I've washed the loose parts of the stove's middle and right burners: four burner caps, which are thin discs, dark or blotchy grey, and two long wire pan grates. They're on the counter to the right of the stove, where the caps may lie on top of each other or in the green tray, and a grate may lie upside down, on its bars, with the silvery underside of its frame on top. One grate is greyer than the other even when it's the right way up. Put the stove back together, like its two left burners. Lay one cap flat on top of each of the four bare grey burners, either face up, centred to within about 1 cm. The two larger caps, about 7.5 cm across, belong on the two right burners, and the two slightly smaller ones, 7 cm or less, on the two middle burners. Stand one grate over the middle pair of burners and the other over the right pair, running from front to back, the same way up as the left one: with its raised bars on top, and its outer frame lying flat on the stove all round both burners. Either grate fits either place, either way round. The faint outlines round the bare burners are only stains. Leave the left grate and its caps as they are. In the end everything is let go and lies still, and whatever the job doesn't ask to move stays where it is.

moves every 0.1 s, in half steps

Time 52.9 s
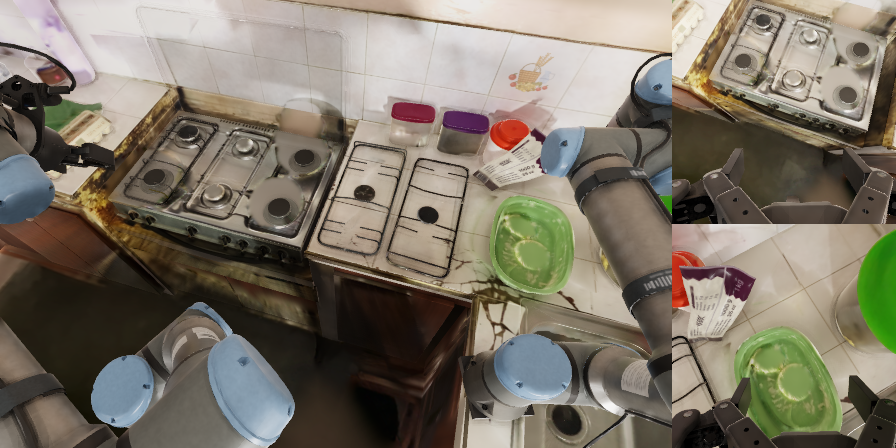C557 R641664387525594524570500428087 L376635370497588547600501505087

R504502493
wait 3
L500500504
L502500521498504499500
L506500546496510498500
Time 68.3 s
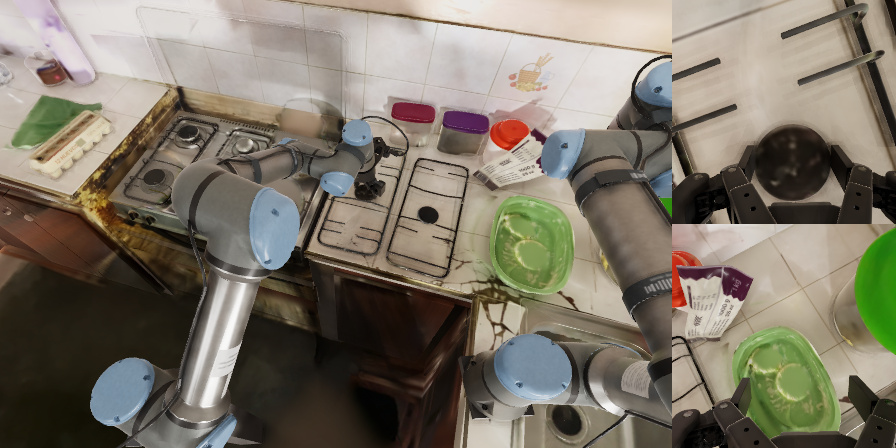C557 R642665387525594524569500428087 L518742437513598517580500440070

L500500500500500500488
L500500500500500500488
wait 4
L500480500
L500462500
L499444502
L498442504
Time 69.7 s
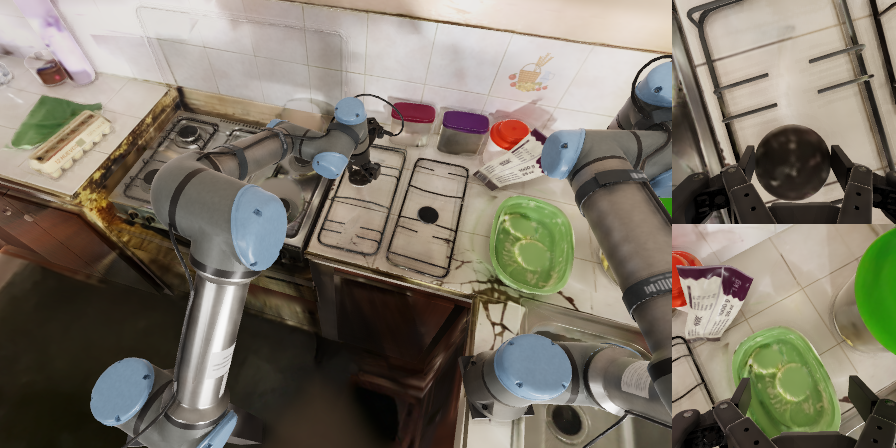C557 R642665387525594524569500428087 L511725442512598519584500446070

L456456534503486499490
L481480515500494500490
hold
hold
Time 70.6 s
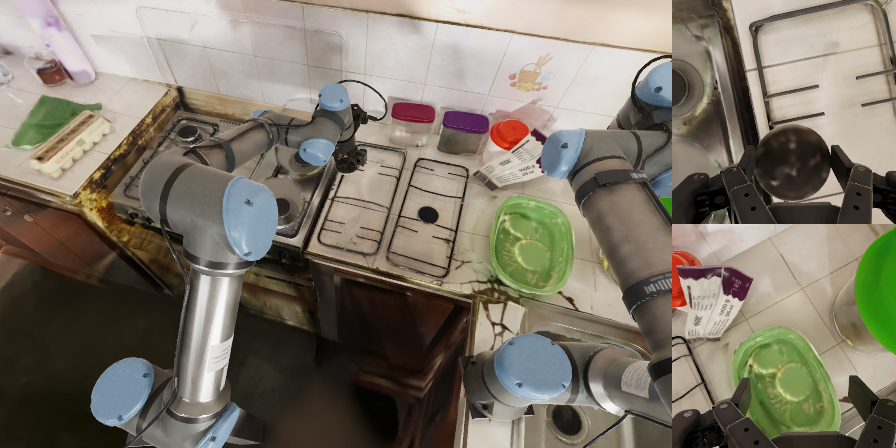C557 R642665387525594524569500428087 L498723454511597521589500455070

L222550708503458499490
L297536641503472499490
L263542633503468499490
L212548631503464499490
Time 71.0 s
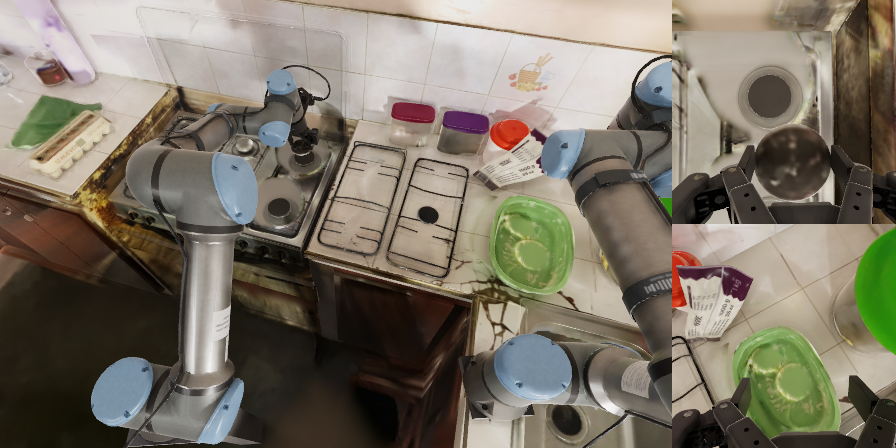C557 R642665387525594524569500428087 L454730483506597524597500475070

L242544613503466499490
L266542576503472499490
L285538556503474499490
L277536554503474499490
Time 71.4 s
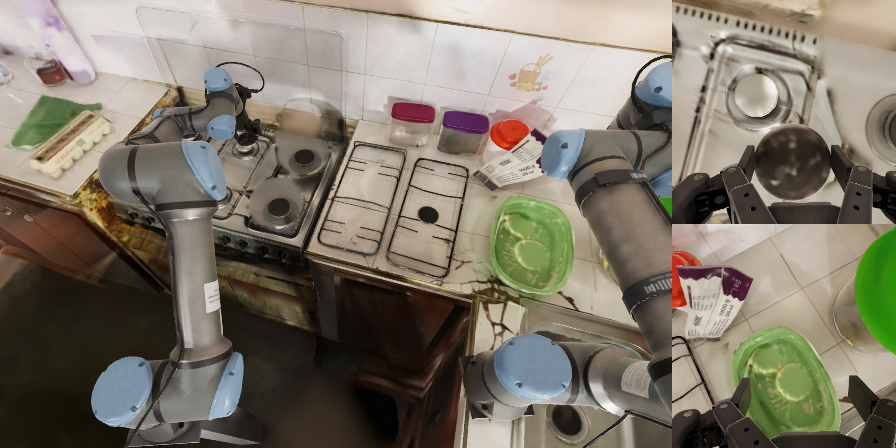C557 R642665387525594524569500428087 L407738499501596527600500495070

L402516520500488500490
L478504504
hold
hold
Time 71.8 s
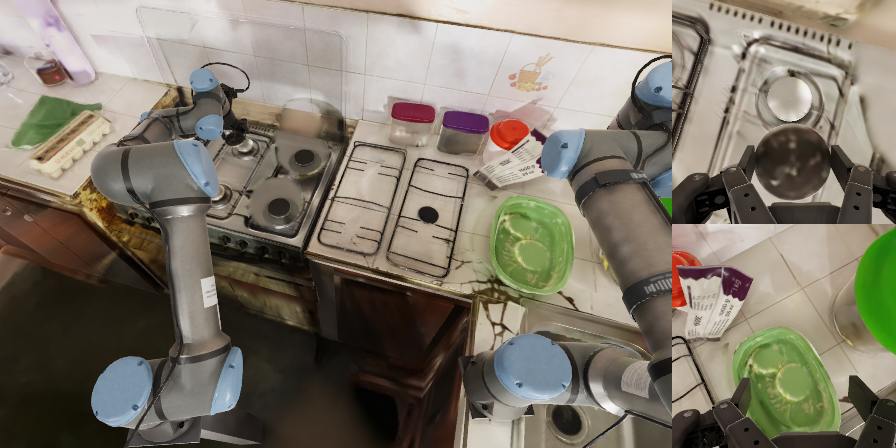C557 R642665387525594524569500428087 L399739500501596527600500498070

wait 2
L502510510
L500530536
L500558565
L502582580497500501490
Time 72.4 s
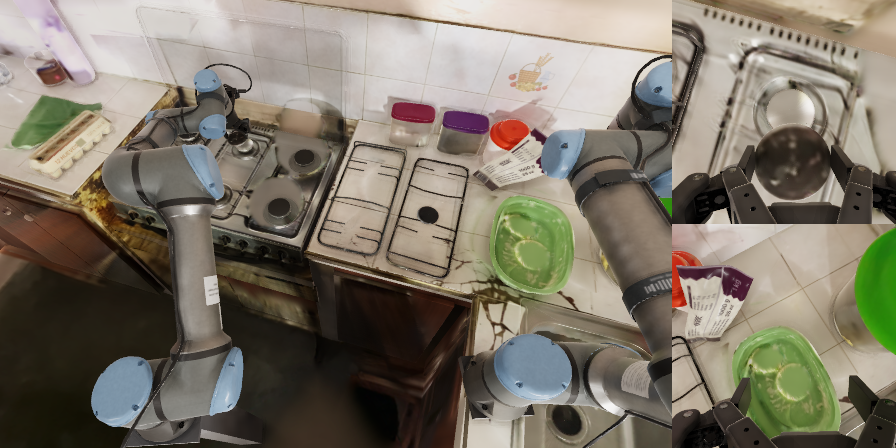C557 R642665387525594524569500428087 L399746508501596527600500498070

L504592576
L506584559
L504560536
L503528513
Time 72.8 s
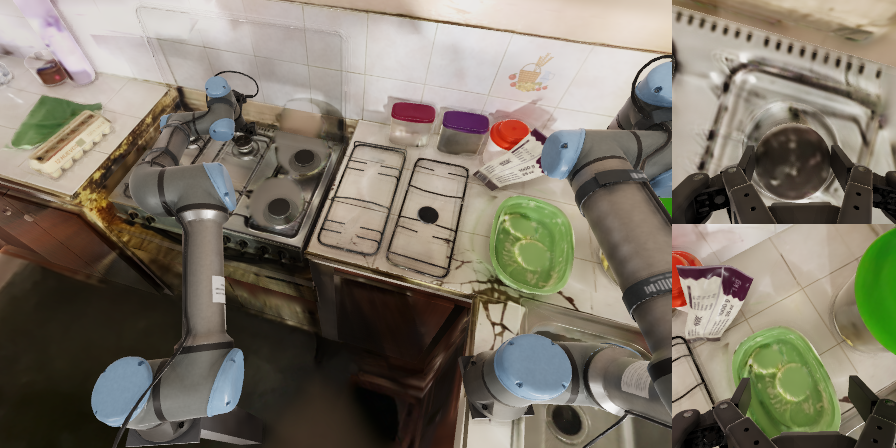C557 R642665387525594524569500428087 L400759518500597526600500498070

L501508503
hold
hold
hold
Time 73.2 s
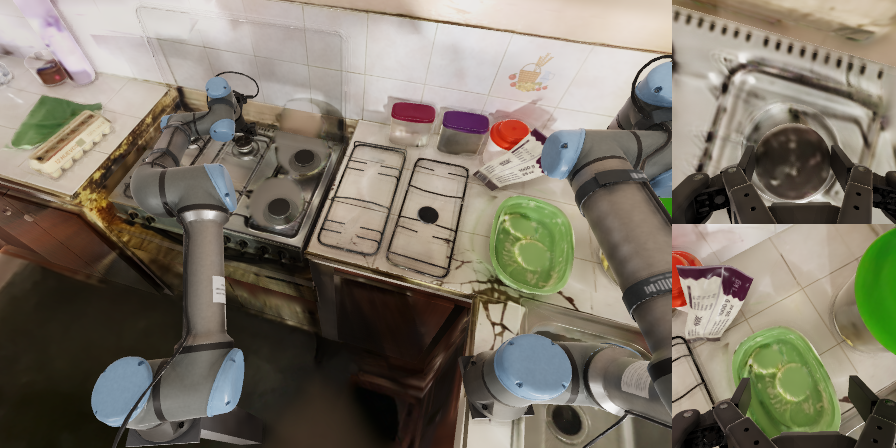C557 R642665387525594524569500428087 L400759518500597526600500498070

L500502500
L500504500
L500506500
L500504500
L500504500
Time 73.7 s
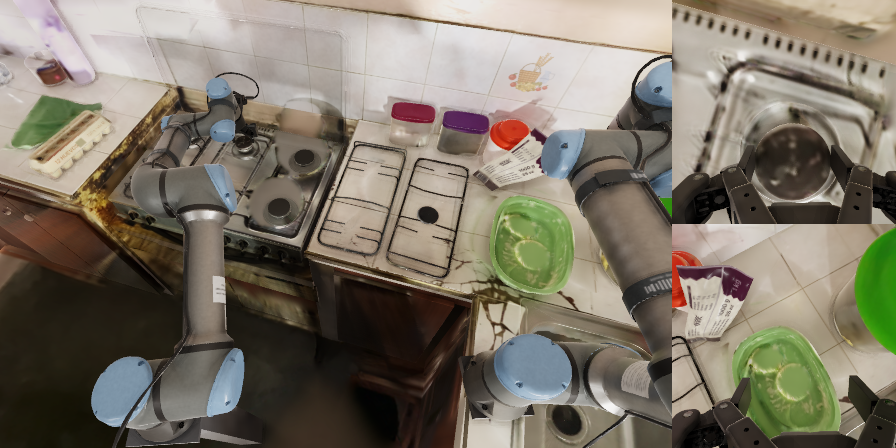C557 R642665387525594524569500428087 L400760518500597526600500498070

L500504500
L500506500
L500508500
L500508500
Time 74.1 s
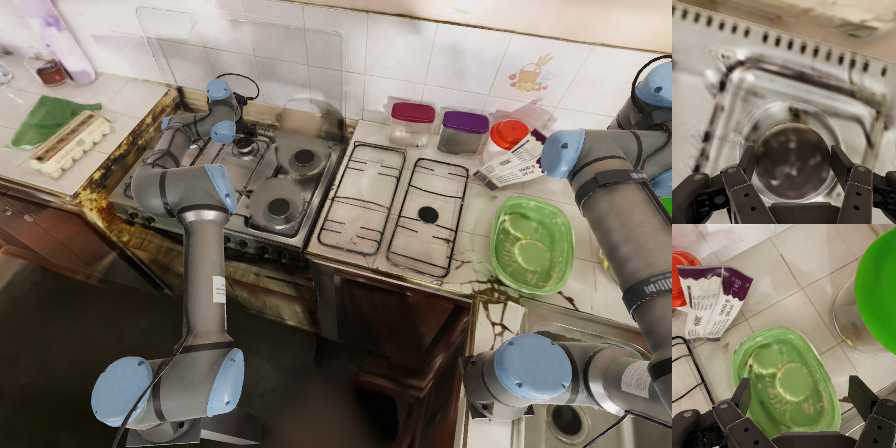C557 R642665387525594524569500428087 L400761518500597526600500498070

L499504502
L499504502
L499504502
L500504500
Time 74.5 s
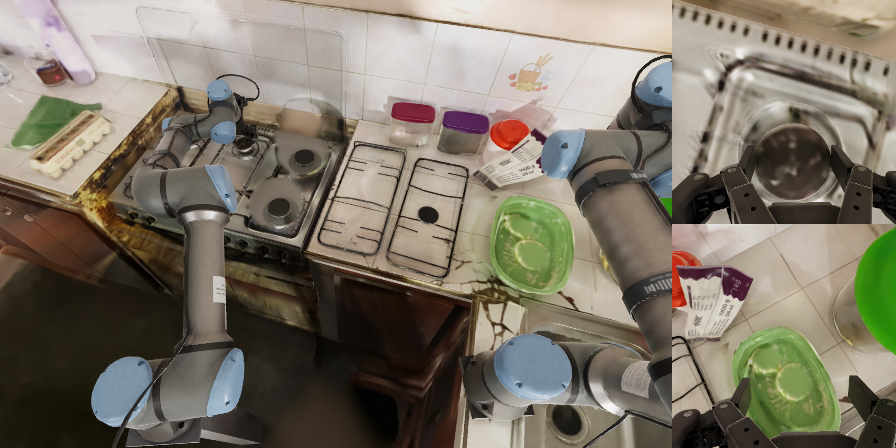C557 R642665387525594524569500428087 L400762518500597526600500498070

L500504500
L500506500
L500500500
hold
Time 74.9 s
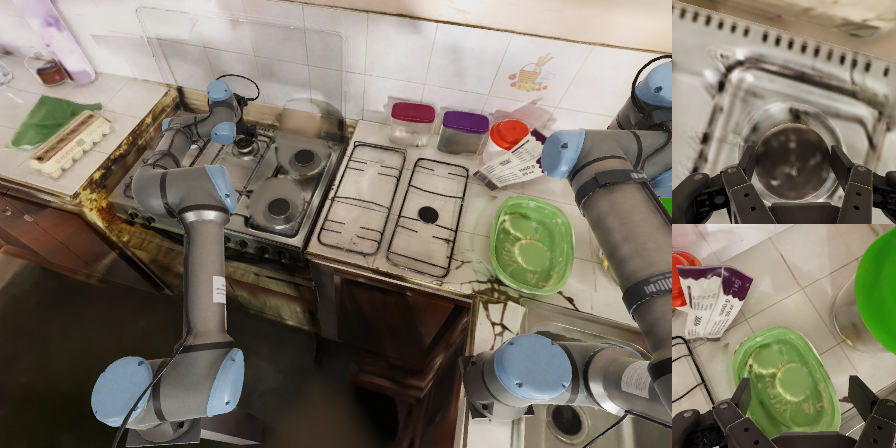C557 R642665387525594524569500428087 L400762518500597526600500498070

hold
hold
hold
L500500500500500500518
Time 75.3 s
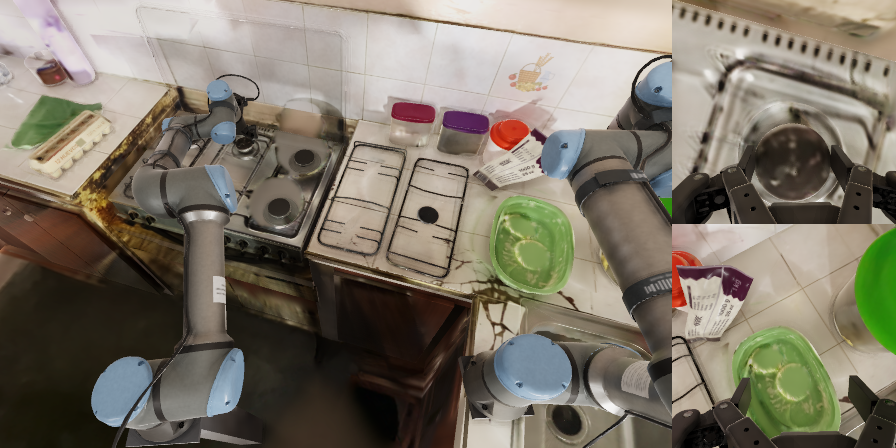C557 R642665387525594524569500428087 L400762518500597526600500498070

L500500500500500500518
L500500500500500500518
L500500500500500500508
L503478499
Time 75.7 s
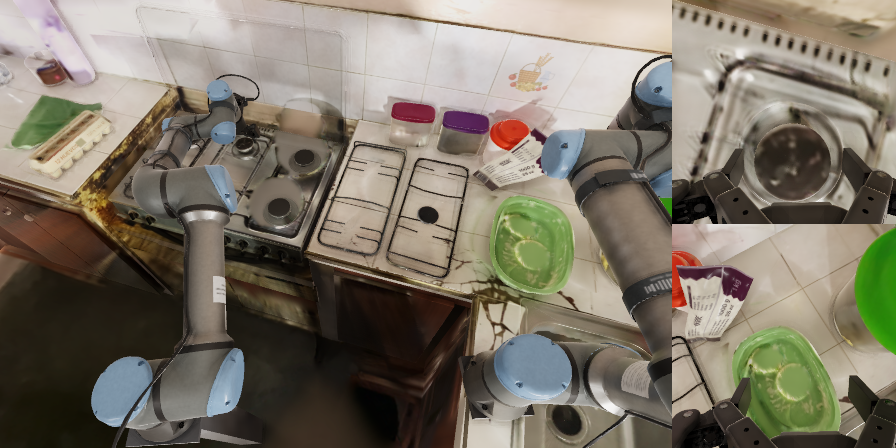C557 R642665387525594524569500428087 L400762518500597526600500498087

L504456497
L526434484497510501500
L547428470496520503500
L569424457494528504500
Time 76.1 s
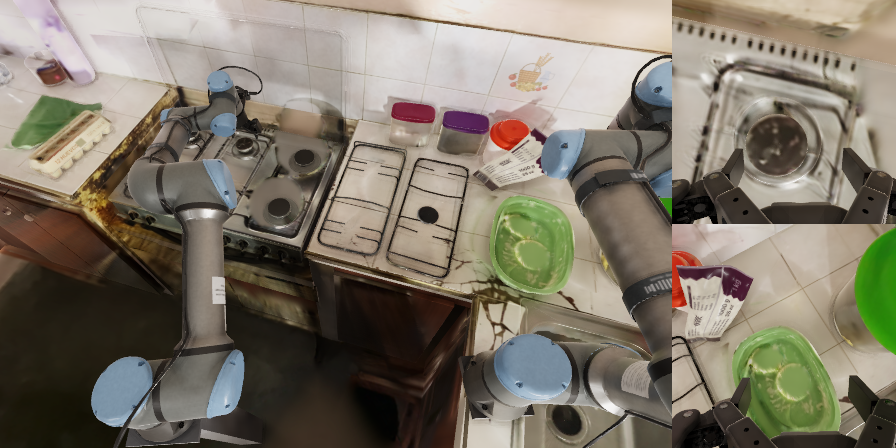C557 R642665387525594524569500428087 L406752514501597524600501490087

L576422453494530504500
L579422451492530503500
L580424449493530501500
L550450467496520500500
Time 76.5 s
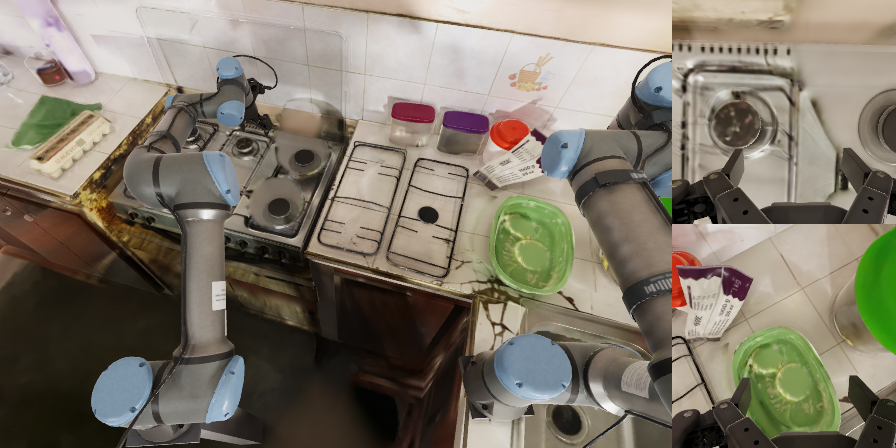C557 R642665387525594524569500428087 L419739506504598519596502472087

L522476487498508499500
hold
hold
hold
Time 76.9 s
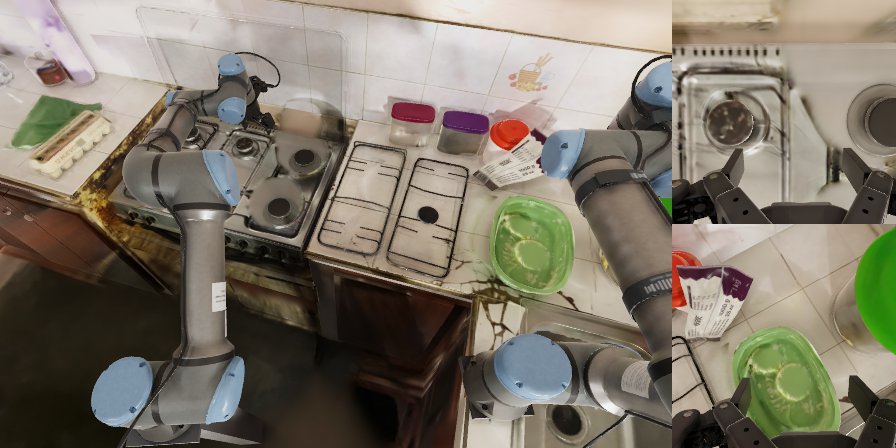C557 R642665387525594524569500428087 L421737505504598518596501471087

hold
L527500496500502500500
L603494479497508501500
L710486450496514500500
L808474408494522499500
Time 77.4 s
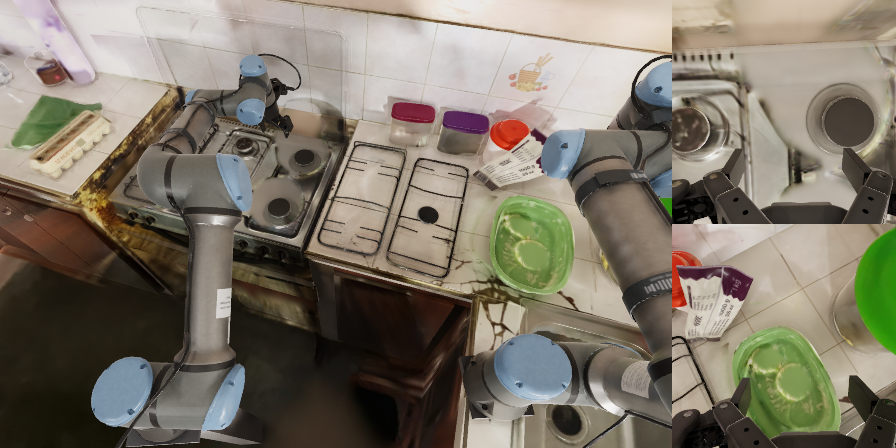C557 R642665387525594524569500428087 L445736499505599516594501465087

L720474431498514499500
L749474396496518500500
L800470348495520502500
L763472363495520502500
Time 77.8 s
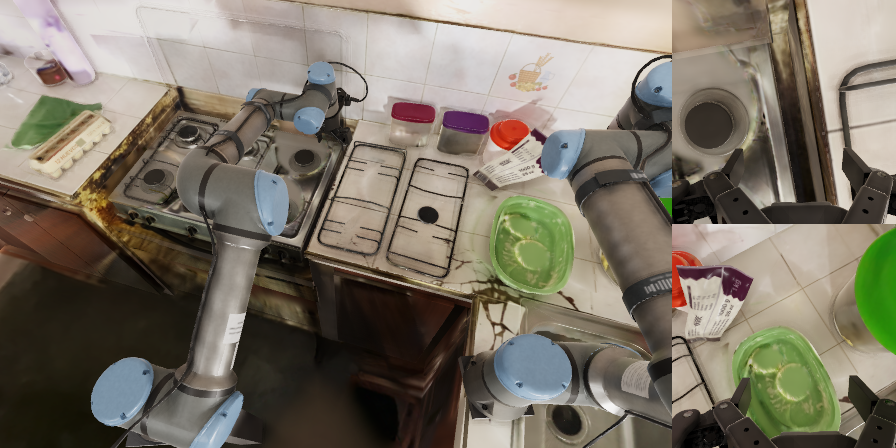C557 R642665387525594524569500428087 L497732477507599511588499453087

L749468338496520503500
L760466296495522504500
L728470318496518503500
L685474323496516503500
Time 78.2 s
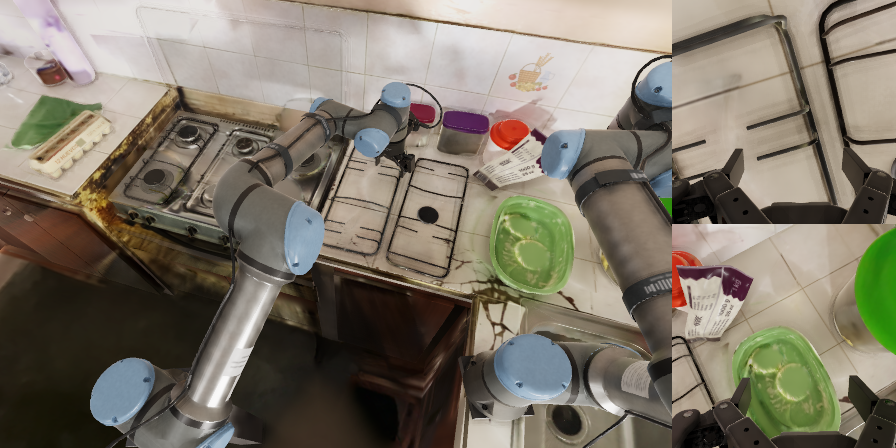C557 R642665387525594524569500428087 L538728446506600508582500443087

L668474316499516502500
L646478337499516502500
L596480378499510502500
L559486420499506502500
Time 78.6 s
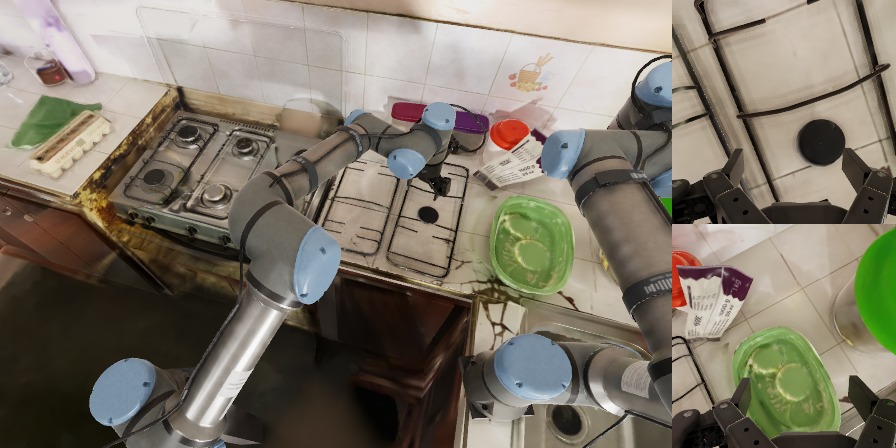C557 R642665387525594524569500428087 L561725419505600506577500437087

L550488433
L512492486
L500496500
L499496502
L499496502
L500496500
L500496500
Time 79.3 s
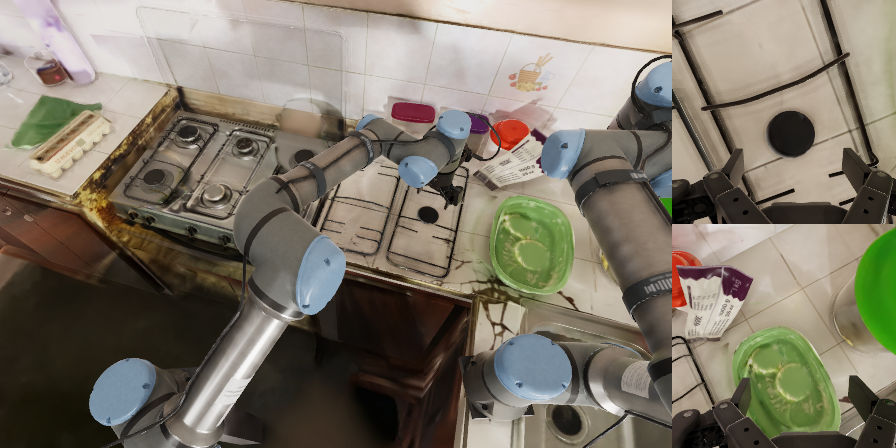C557 R642665387525594524569500428087 L565724414505600506577500436087

L500496500
hold
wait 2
L502540501
L502614496
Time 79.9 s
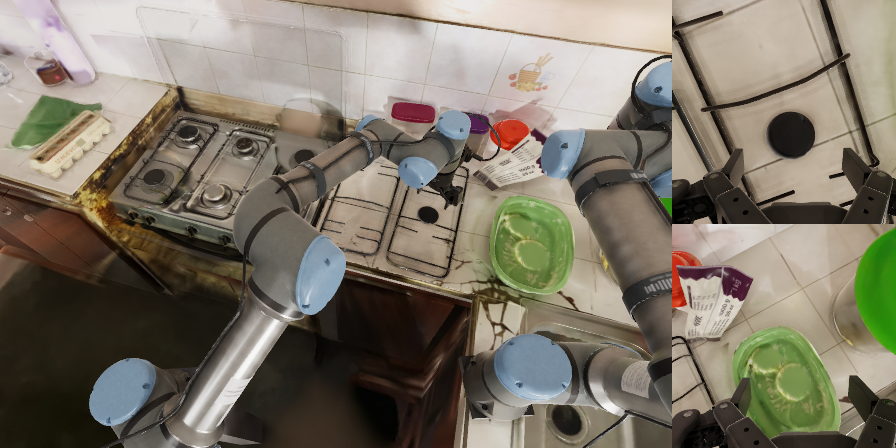C557 R642665387525594524569500428087 L565728414505600506577500436087

L499644493
L497600492
L499532497
L501506498
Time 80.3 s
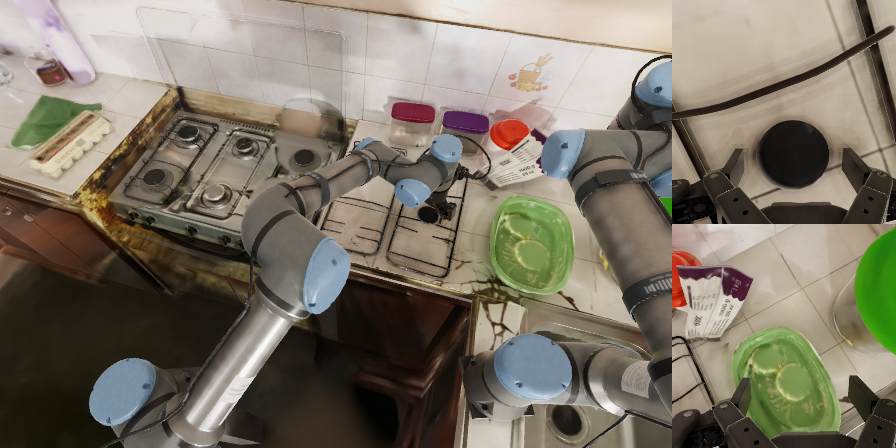C557 R642665387525594524569500428087 L565742413505600506577500436087

L501504498
L501506498
L500506500
hold
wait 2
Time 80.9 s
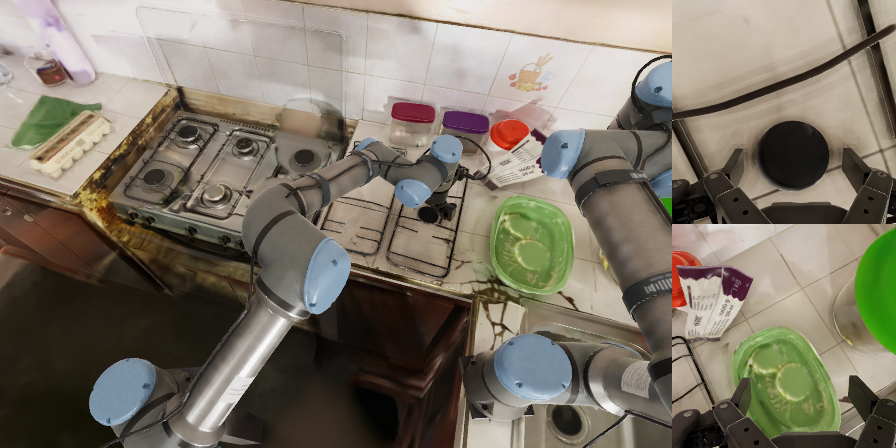C557 R642665387525594524569500428087 L565743413505600506577500436087

L500500500500500500466
L500500500500500500466
L500500500500500500468
L500500500500500500484
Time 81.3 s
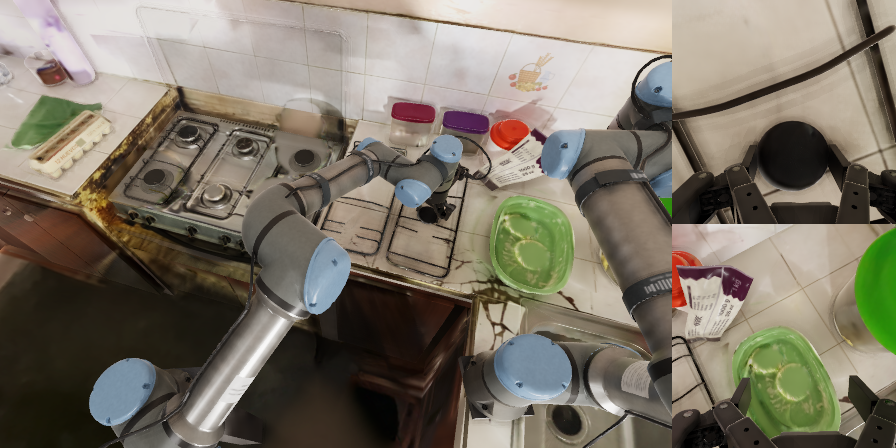C557 R642665387525594524569500428087 L565743413505600506577500436066

L498502499500500500488
L498502499500500500488
L498502499500500500488
hold
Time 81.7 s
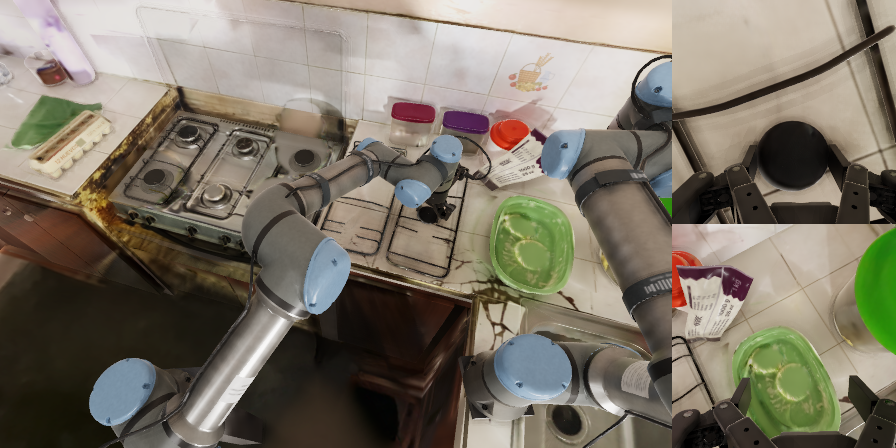C557 R642665387525594524569500428087 L565743413505600506577500436066

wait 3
L498478499
L498454499
L495434502
L493426505501498498490
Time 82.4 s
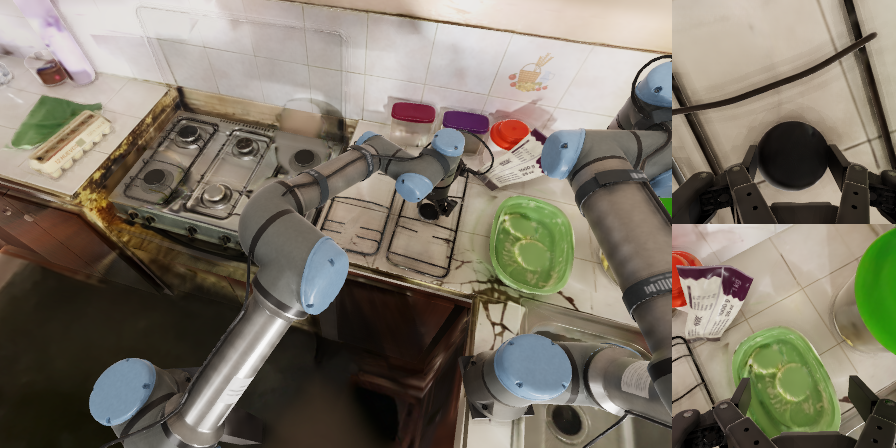C557 R642665387525594524569500428087 L564736413505600506577500436065

L461422511500486500490
L432418519501474498490
L409416523501466498490
L407418524501466498490
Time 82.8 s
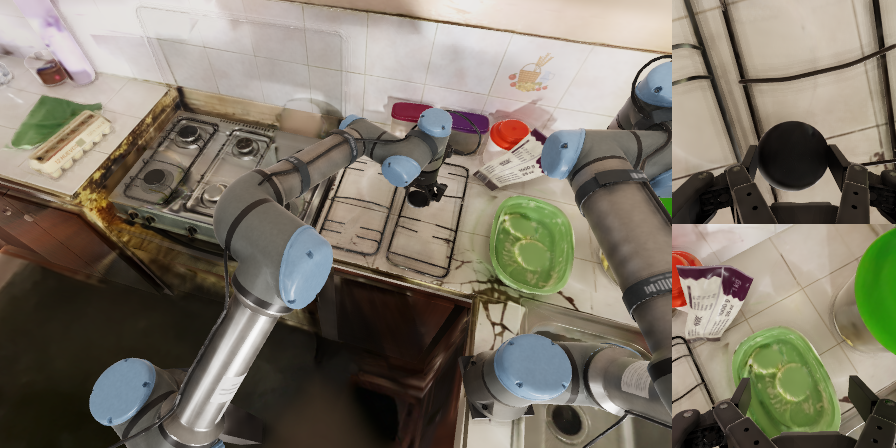C557 R642665387525594524569500428087 L552722416504600506586500448065

L405418523500464500490
L402418524500464500490
L438446515500478500490
L474474507501492498490
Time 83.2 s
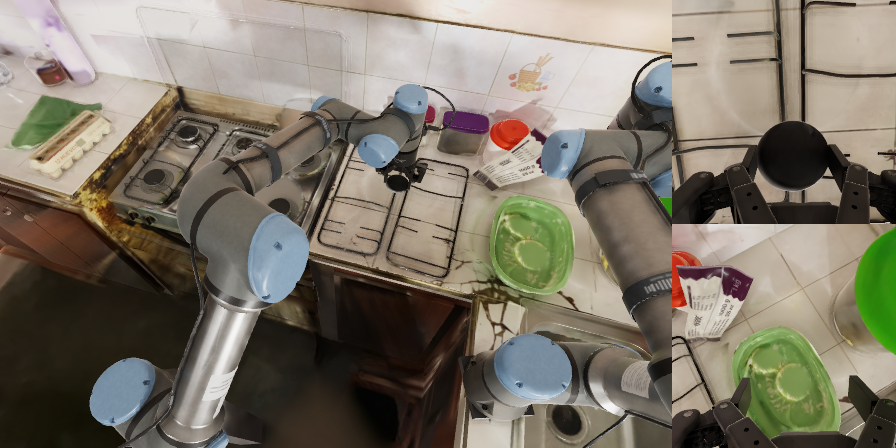C557 R642665387525594524569500428087 L538711419503600507594500465065

hold
hold
L502494501
L502494501
L502494501
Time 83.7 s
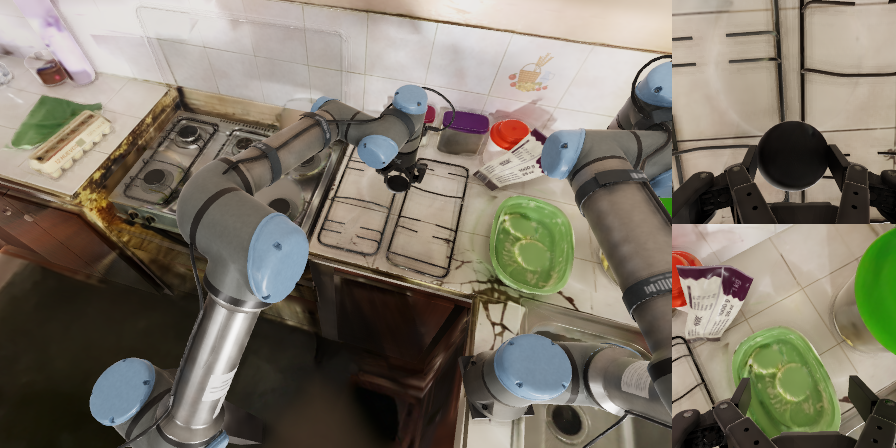C557 R642665387525594524569500428087 L538711419503600507594500465065

L502496501
hold
hold
hold
L486506513500498500490
